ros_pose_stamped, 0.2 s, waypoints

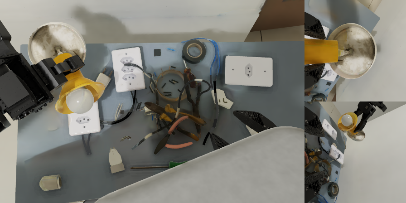R 274 -133 181, 74 62 -28, 54 -79 -29, 75. L 442 184 155, 44 -20 -88, 34 -87 37, 51. Camera 145 34 908, 26 -4 -96, -14 -99 0
right_pose: {position: {x: 0.2743, y: -0.1335, z: 0.1807}, orientation: {x: -0.785, y: -0.153, z: -0.525, w: 0.289}}
right_gripper: {position: 0.0750}
left_pose: {position: {x: 0.4424, y: 0.1838, z: 0.1548}, orientation: {x: 0.946, y: 0.210, z: 0.197, w: 0.151}}
left_gripper: {position: 0.0509}

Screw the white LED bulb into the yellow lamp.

right_pose: {position: {x: 0.2407, y: -0.1959, z: 0.1686}, orientation: {x: -0.788, y: -0.199, z: -0.535, w: 0.233}}
right_gripper: {position: 0.0752}
left_pose: {position: {x: 0.4655, y: 0.2449, z: 0.1440}, orientation: {x: 0.971, y: 0.094, z: 0.197, w: 0.092}}
left_gripper: {position: 0.0101}
